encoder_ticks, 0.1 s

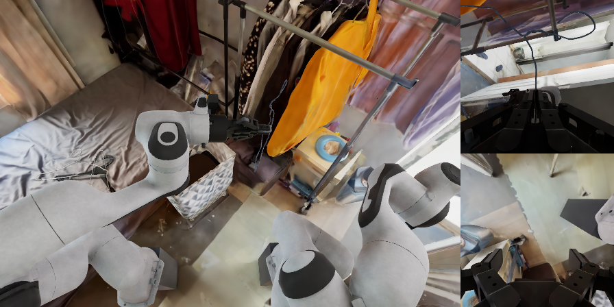R joints -39 -47 -29 -159 -21 112 59, 109 -592 409, 1 6 -100, -42 91 5, 85. L joints -43 -37 -8 -140 -98 142 -22, 263 -158 720, 6 -99 -15, -20 -16 97, 4. Camera -148 -43 1296, 50 -3 -86, -4 -100 1
1602,1517,1712,243,1813,3320,2718,85,1560,1632,1959,455,936,3662,1797,4

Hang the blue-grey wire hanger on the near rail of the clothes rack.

1599,1535,1706,249,1804,3333,2725,85,1544,1675,1922,487,832,3686,1897,0
